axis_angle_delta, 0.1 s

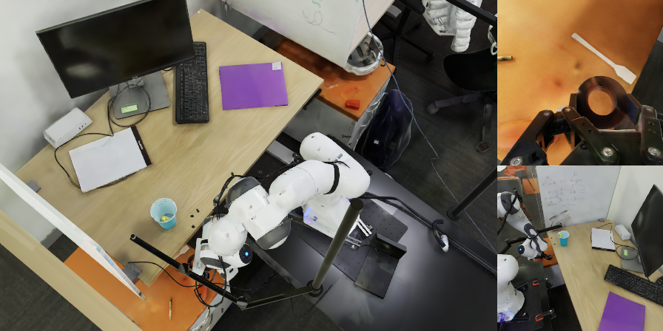R 257 445 -163, 54 30 -79, 58 -81 9, 64. Camera -263 709 1733, 31 -34 -89, -75 -66 0

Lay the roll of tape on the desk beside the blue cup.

position: 0.0 0.0 0.2; rotation: 0.84 0.21 -0.51 0.8; gripper: 2.4
